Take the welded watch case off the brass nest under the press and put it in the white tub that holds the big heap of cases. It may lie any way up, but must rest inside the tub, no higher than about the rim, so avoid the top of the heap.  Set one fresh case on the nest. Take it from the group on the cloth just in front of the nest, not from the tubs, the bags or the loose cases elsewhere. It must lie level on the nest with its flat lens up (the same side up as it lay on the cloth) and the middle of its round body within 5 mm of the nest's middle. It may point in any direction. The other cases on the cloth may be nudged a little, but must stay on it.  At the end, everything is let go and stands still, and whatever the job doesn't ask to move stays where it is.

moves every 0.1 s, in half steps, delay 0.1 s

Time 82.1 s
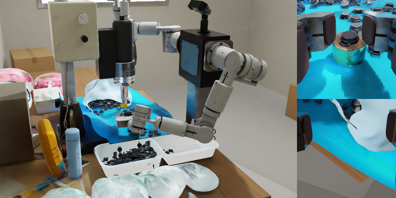C520 R464631796500600497412501547101e457587846 L465693718478523595598504522046e569672612

hold
hold
hold
L500500500500500500506
hold
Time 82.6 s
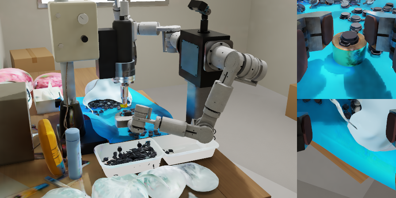C520 R464631796500600497412501547101e457587846 L465693718478523595598504522051e569672612

hold
hold
L500500500500500500507
hold
hold
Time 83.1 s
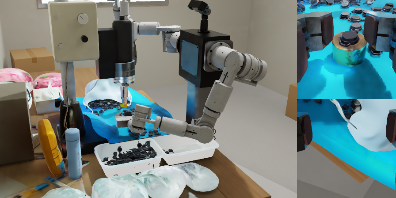C520 R464631796500600497412501547101e457587846 L465693718478523595598504522048e569672612

L500498500500500500506
L501490498500500500510
L502484494
L503476482492500499500
L506470470486500498500
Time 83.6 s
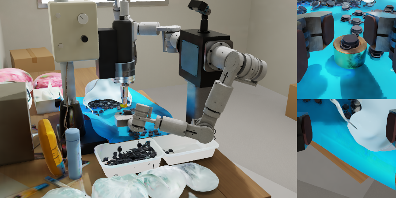C520 R464631796500600497412501547101e457587846 L464691718478523595597503522049e570672612

L510464456477500497540
L513466449472500495540
L508470456476502496523
L507476464479502498508e471464460
L501486481489500500500
